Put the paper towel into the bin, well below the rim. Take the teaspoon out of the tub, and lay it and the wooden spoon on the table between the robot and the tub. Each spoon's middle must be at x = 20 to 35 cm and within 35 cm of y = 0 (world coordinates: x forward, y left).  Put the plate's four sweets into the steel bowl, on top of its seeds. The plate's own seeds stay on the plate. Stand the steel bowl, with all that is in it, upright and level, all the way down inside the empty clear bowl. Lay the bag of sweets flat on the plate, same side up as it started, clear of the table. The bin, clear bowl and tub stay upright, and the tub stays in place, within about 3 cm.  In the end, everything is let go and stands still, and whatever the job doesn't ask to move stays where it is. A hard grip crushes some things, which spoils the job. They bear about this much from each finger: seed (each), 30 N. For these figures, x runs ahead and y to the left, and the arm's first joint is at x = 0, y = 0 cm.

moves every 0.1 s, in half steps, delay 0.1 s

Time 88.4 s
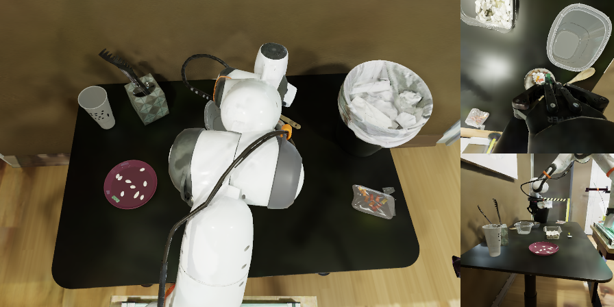C563 R533753406498600503474497596009e503628306

R543508499493514494492
R507510504493504494492
R495510503493500496492
R498508502493498496492
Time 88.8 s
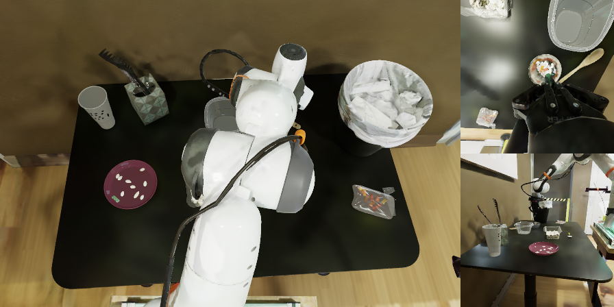C563 R539753406498600503480496598009e506630306

R502508500493498496492
R506506501493498494492
R506506501495500495492
R506504499
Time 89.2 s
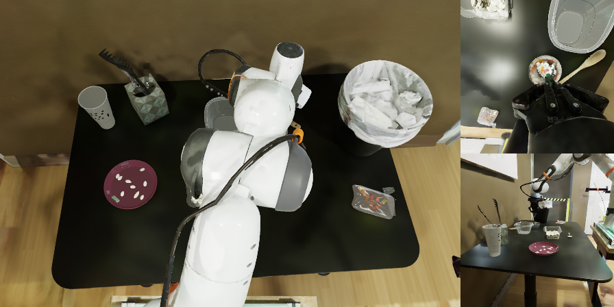C563 R538754407499600500479500598009e506631307

R504502499
R502500498
R502498498
hold
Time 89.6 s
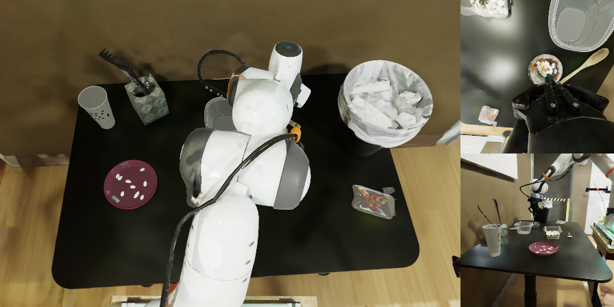C563 R539755407500600500480501598009e505632307

hold
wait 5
R500548498e508524512
R499644496e522578538
R497690493e528606547
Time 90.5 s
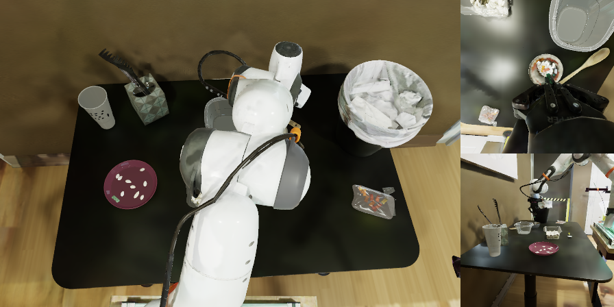C563 R539756406500600499480501598009e505634308

R498666502e526596541
R499606512
R503540521507500504492
R504498526507500504492
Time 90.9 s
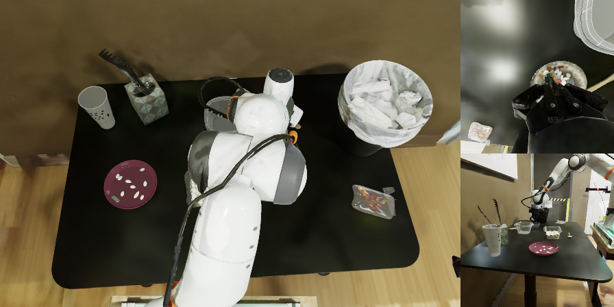C563 R538780403501600496479504598009e507644313

R505486524507500504492
R503490515505500503492
R501496506
hold
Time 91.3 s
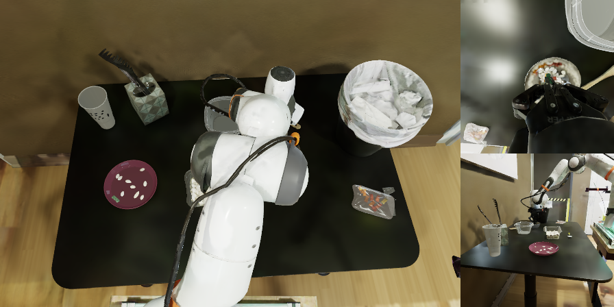C563 R539779406501600499480501598009e508646314

R497502497
R497502497
R497502497
R498502498
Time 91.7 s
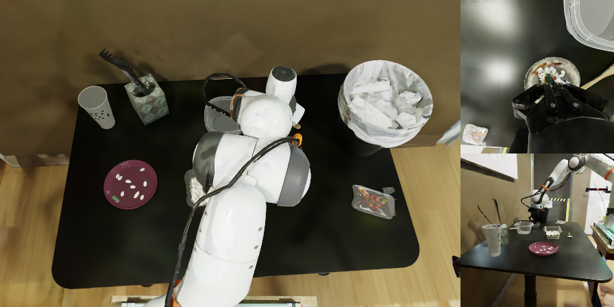C563 R539778406500600499480501598009e509646313

R501502496
R501502496
hold
hold
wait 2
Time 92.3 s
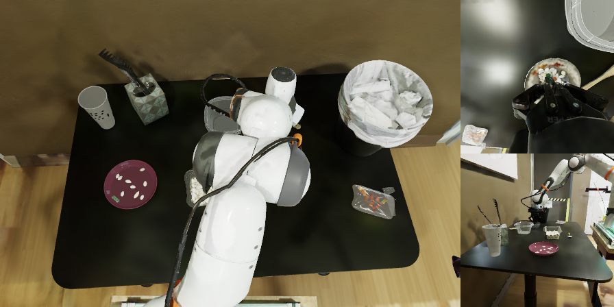C563 R538779406500600499480501598009e509646313

hold
hold
R500498500500500500531
R500498500500500500531
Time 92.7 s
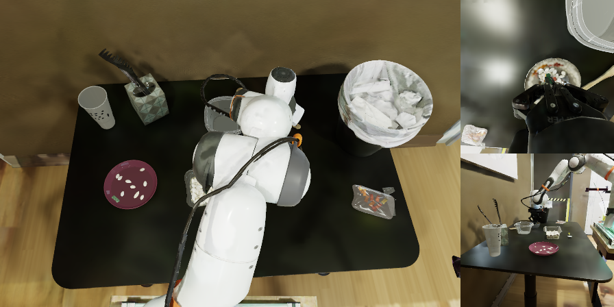C563 R538779406500600499479501598009e509646313

R500498500500500500530
R500498500500500500520
R500464498500500500511
R500428498
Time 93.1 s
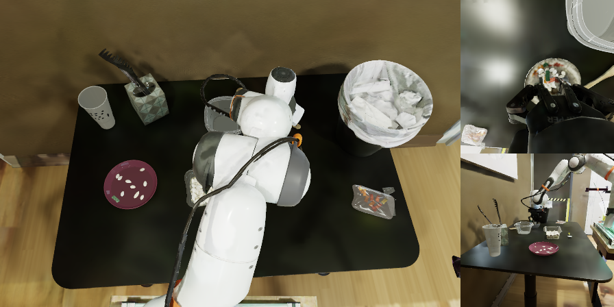C563 R539779406500600500479500598039e509644313

R500384498
R498352491
R495334485
R493330478
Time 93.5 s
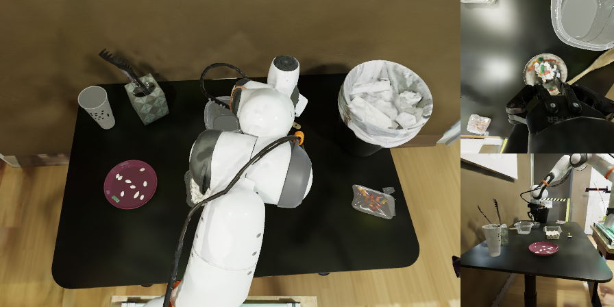C563 R540761409501600502479498598039e508637309

R491380475
R491434475
R491480477
R492506482
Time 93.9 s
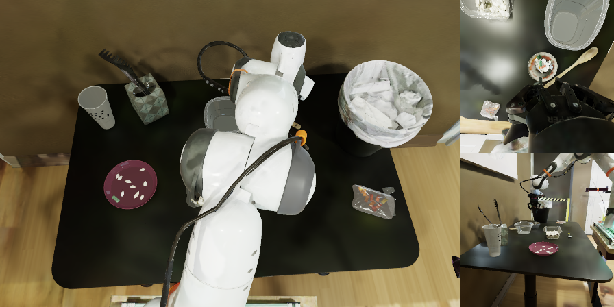C563 R539745408501600502479498598039e506628304

R495510487
R496506491
R497500497
hold
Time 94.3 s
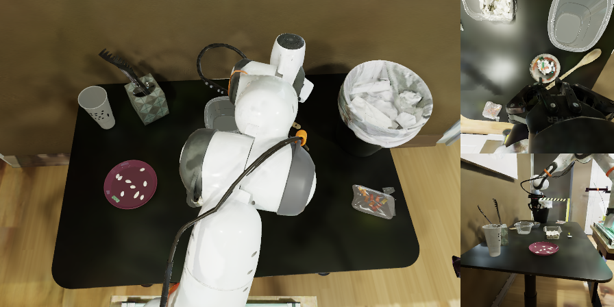C563 R539747406500600500479500598039e506627304

hold
R499498504
R499496504
R501496504
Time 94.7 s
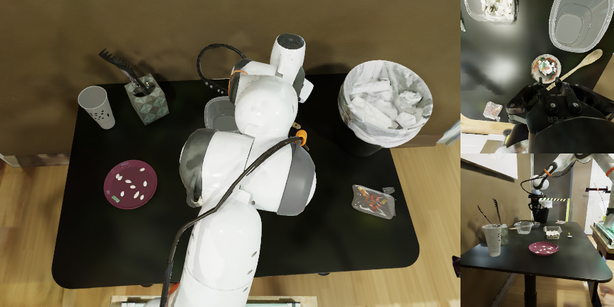C563 R539747405500600499479501598039e506627304

R499498504
hold
hold
hold
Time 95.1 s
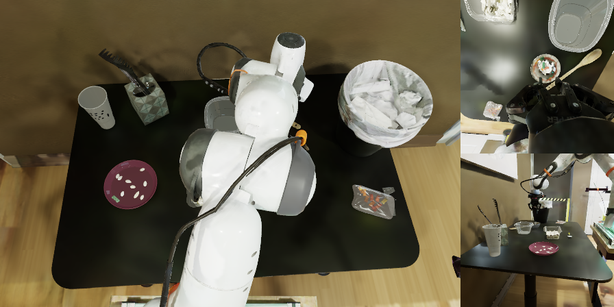C563 R539746406500600499479501598039e505627304

R472506504502498502500e491500502
R401520511501490506500e470498508
R299540510500480510500e436494510
R185562495500468516500e401488511
R242552489501474513500e419488506
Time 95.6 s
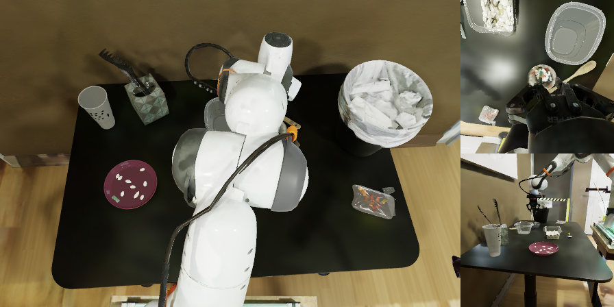C563 R523749407497600498473501596039e501627305

R199558455501470515500e400482498
R168562407498468516500e389476485
R252544416499476512500e418476482
R222546370497470512500e400472469
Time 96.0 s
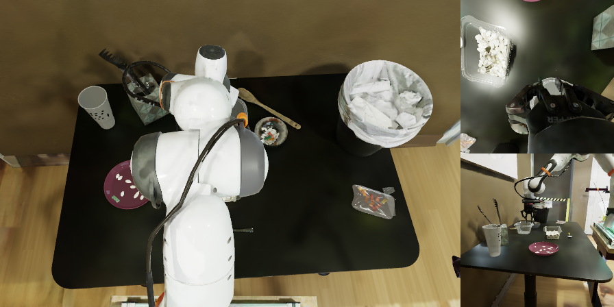C563 R473759402489599494455500589039e485627306

R217544328497468512500e395466456
R296528358498478508500e423468460
R299528328498476508500e419466451
R325524319497478505500e426466446
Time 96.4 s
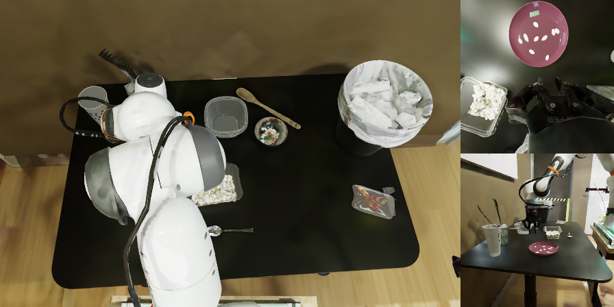C563 R430767380485598488439501579039e469625303

R350522319497480505500e434468446
R393512355500484502500e451470452
R450500413504492501500e477474466
R494490464
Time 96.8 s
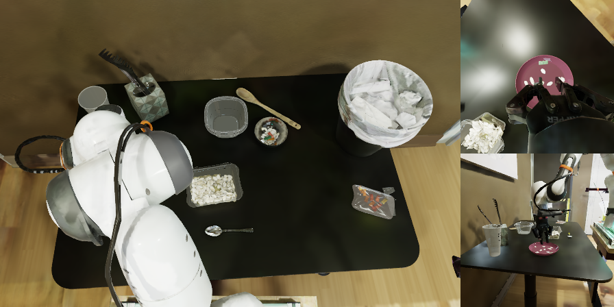C563 R406772356485597482429502570039e458624298

R516486493504508501500
R518486502504508501500
R514488501504508501500
R509490496504506501500
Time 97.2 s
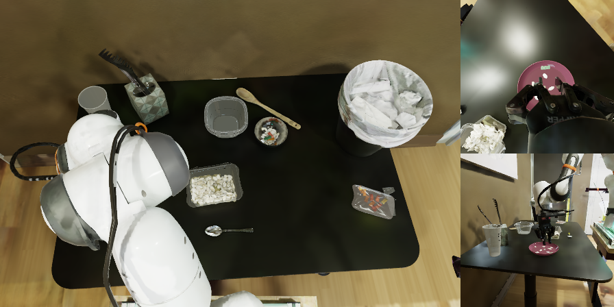C563 R406772354485597483428502570039e457622296

R501492494
R497496493
R495498495
R494502499
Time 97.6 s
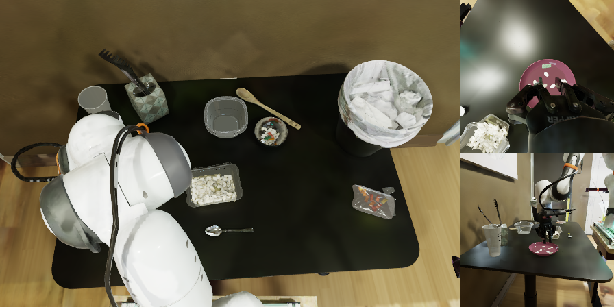C563 R407770353485598484430500571039e458621295

R496502501
R497502503
R499502504
R499502504
R499502504
R497502503
R497502503
R498502502
R497502503
R484520490
R472534479
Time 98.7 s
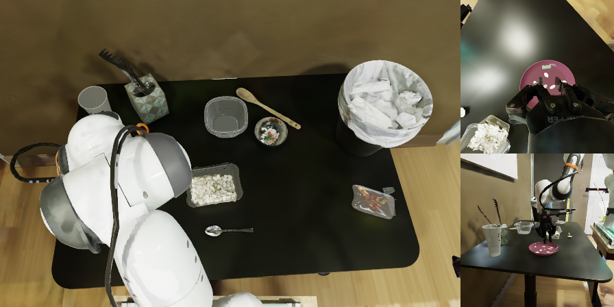C563 R406770352484598484430500571039e458621295

R469540475
R472548477
R479550483
R484548488
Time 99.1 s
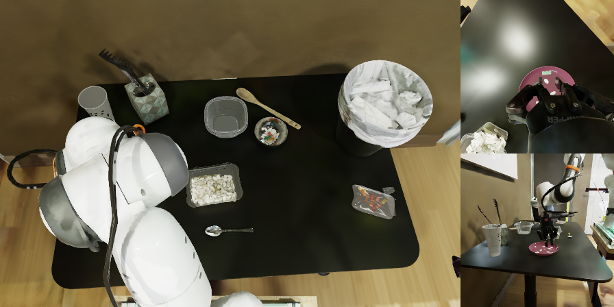C563 R403774349484597484430500571039e456623296

R487542493
R488536497
R488532499
R490530500
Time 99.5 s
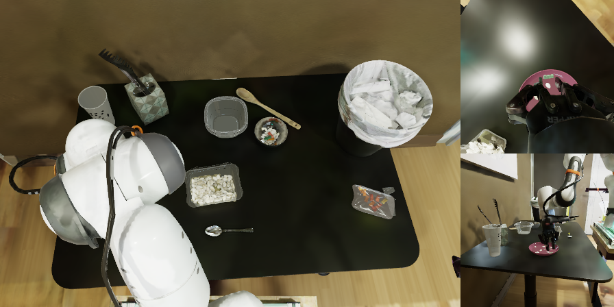C563 R402779347484597484430500571039e455626298

R489530502
R491532502
R491526502
R493520503
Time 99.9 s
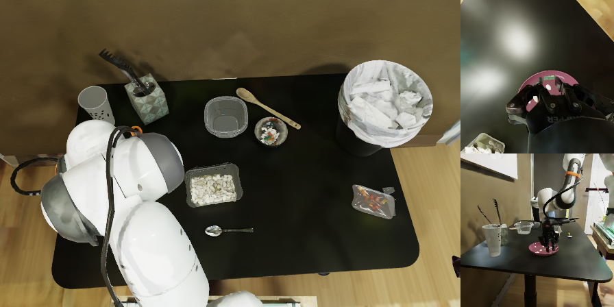C563 R401781347484597484430500571039e454627299

R494516501
R494512501
R494512501
R496510501
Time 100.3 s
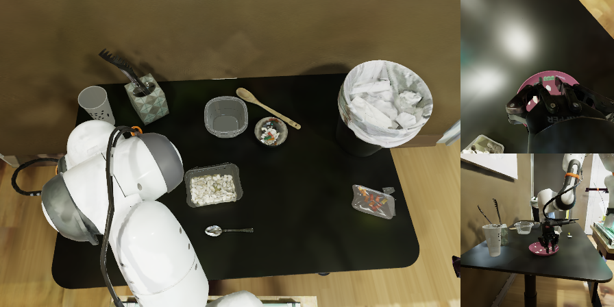C563 R401783347484597484430500571039e454628300

R498508502
R502506502
R505502503
R505500503
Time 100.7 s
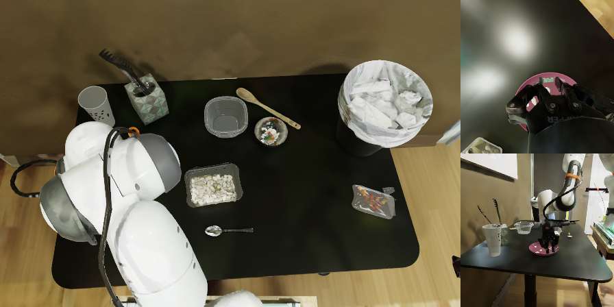C563 R400784347484597484430500571039e453629300

hold
hold
hold
hold
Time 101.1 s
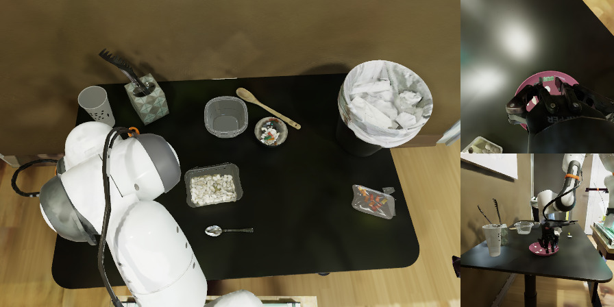C563 R400784348484598484430500571039e452629300

hold
R500498498498500500475
R500498498498500500475
R500498498498500500478
R500498498498500500488
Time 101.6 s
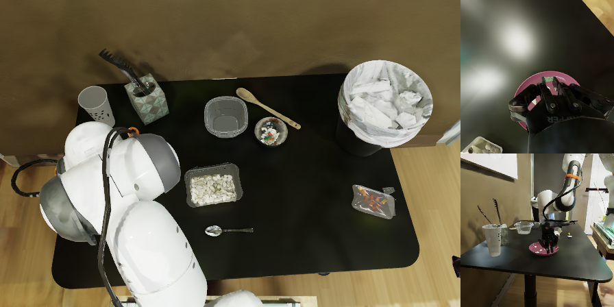C563 R400784348484598485430500572025e452629300

R500498498498500500490
R501498496498500500490
R501480496498500500490
R500460498
R500428498
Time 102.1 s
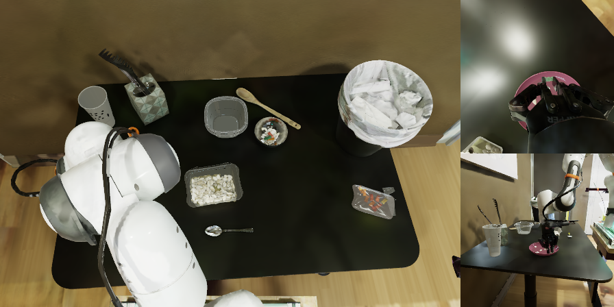C563 R400784348484597484430501572025e453629299

R503400497
R505376495
R510362490
R516396485
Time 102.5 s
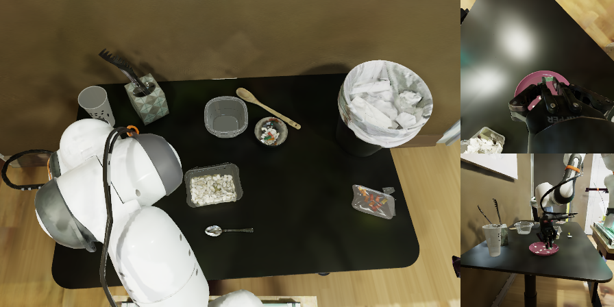C563 R398770350483597483430500572025e455622295

R521434480
R521470480
R521494480
R518500486
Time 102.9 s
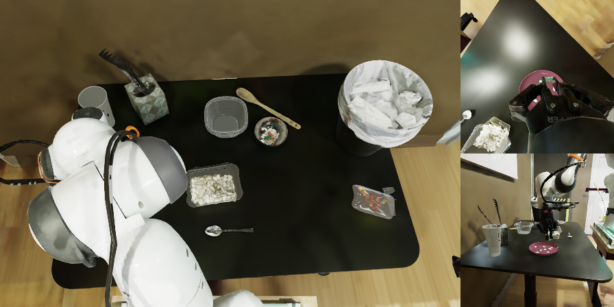C563 R398762349483597484431500572025e457616290

R515498489
R512494494
R507492497
R504492499
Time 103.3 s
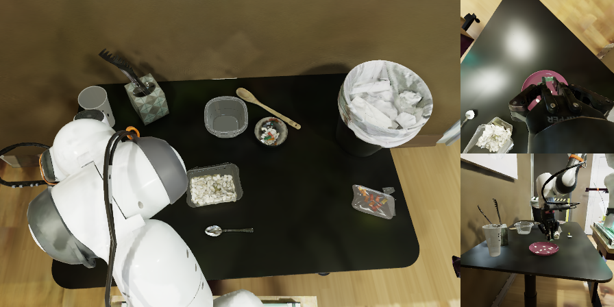C563 R400762347484597483431501572025e457616290

R504494501
hold
hold
R499504504
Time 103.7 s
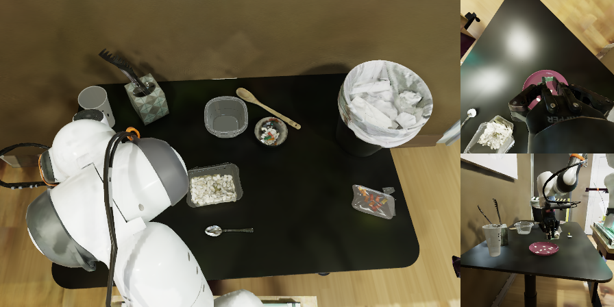C563 R401761347485597483430501571025e458615289

R499504504
R497504503
R497504503
R498504502
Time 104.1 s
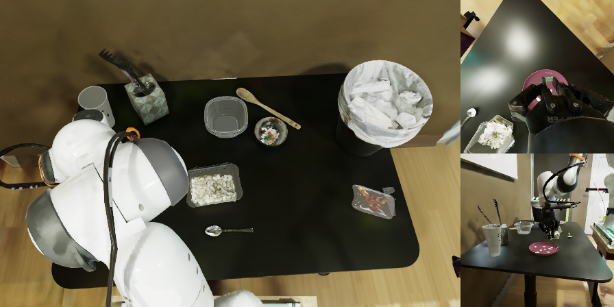C563 R401761347485597484430501572025e459615289

R498504502
R498504502
R510504519500504500490e504506509
R548502568502516498490e519512525
R609498637503534497490e543522547
R687494708503552495490e573534570
R658498673501542496490e564532562
R718498690499550496490e584542572
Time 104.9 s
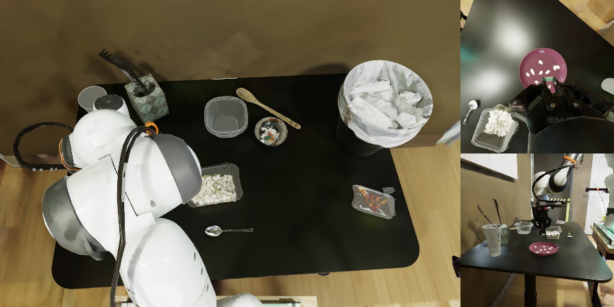C563 R417759366485598491443499582025e464616293

R780498696498562491490e602552574
R717500647497550493490e579544559
R787496644498558491490e604552558
R689502590495540495490e570542542
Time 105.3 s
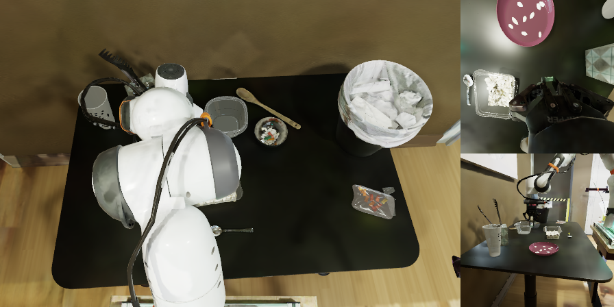C563 R457757392488599498469498595025e478620301

R757498586496550491490e592548539
R814494573496558489490e611554535
R749498552496546491490e588546528
R768496529494546492490e598548522
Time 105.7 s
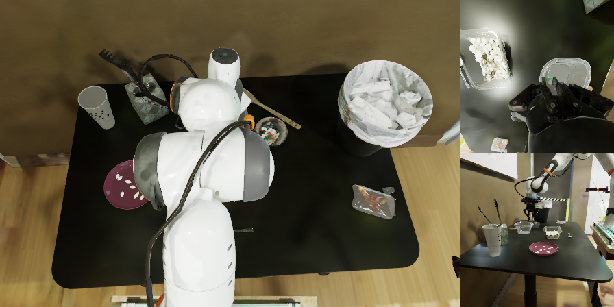C563 R499755405495600502496498600025e491624305

R736500510494542492490e587546515
R681500506495534495490e569542513
R606506503494520499490e544532512
R539510507496508501490
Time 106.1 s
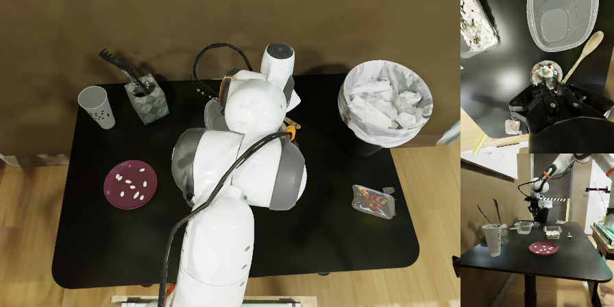C563 R536753406501600502517498599025e503628306

R498510510495502503490
R488510508
R488508506495500503490
R495508503495500503490
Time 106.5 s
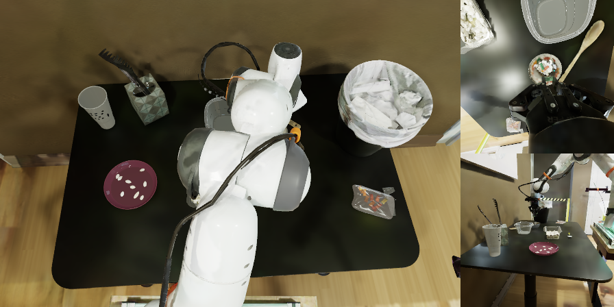C563 R539753406501600502519498598025e505630306

R497508503
R500506502
R500504502
hold
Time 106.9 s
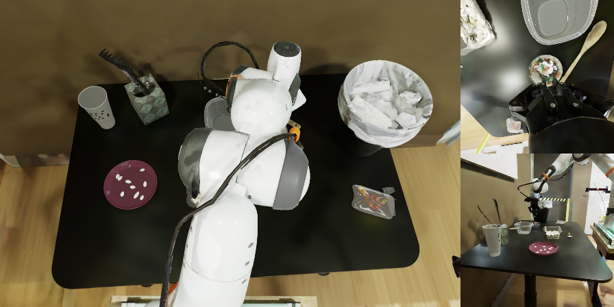C563 R538754406501600500519500598025e505631307

hold
hold
hold
hold
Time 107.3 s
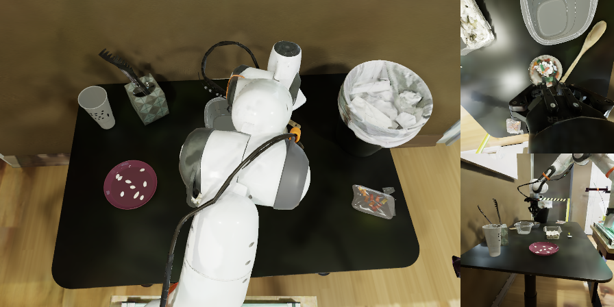C563 R538754407500600500519500598025e505632307

hold
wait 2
R504548501e507526514
R508640500e522582540
R511686498e530612550
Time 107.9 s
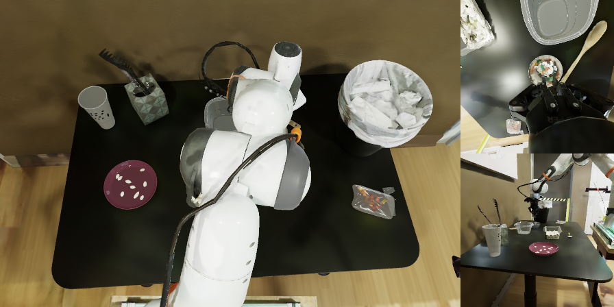C563 R538756406500600499519501598025e506633308

R511662505e525600545
R511606513
R509542523
R506500526506500499490
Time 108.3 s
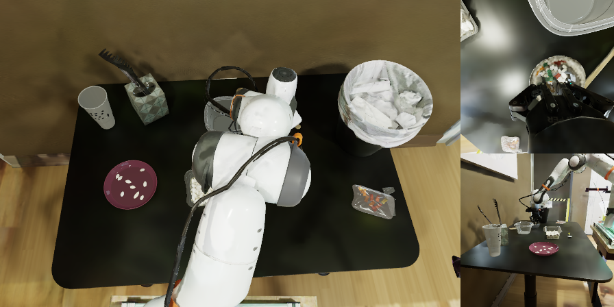C563 R539779403499600497519503598025e509644313

R505488522
R503492513
R501498504
hold
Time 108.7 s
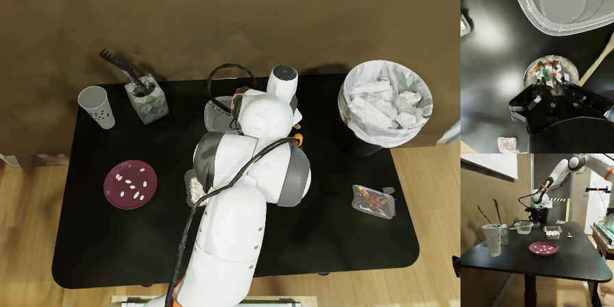C563 R539778407500600499519501598025e509646313

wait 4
R498504498
R499504496
R499502496
hold
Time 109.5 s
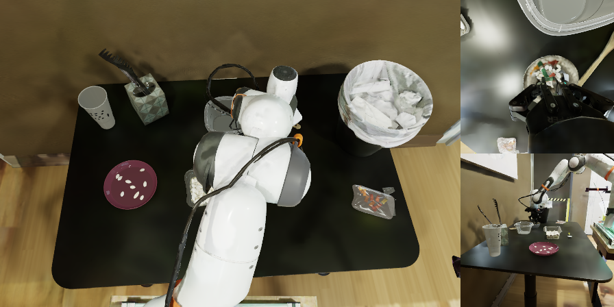C563 R539778407500600500519500598025e509646313

hold
hold
hold
R500498500500500500515
R500498500500500500515
